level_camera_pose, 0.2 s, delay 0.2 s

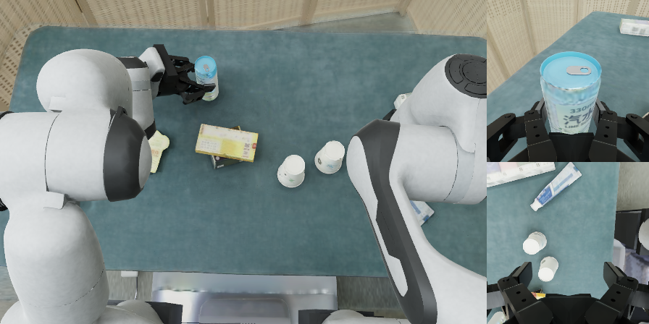R 269 773 266, -1 100 1, -5 0 -100, 85. L -94 992 577, 78 51 36, 42 0 -91, 51. Camera 1100, 1 94 33, 100 -1 0
R567693316499600501495500400085 L476748394578551536542500409051

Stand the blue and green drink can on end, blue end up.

L476752396578550538544500410011
